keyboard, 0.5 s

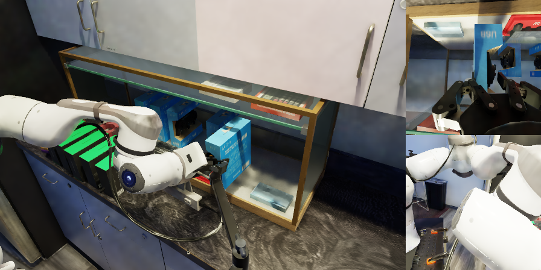R 18 571 718, 59 42 69, -77 2 64, 54. Camera 793, -3 56 83, 100 6 0

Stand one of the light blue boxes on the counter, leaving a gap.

> a22 f3 s55 x40
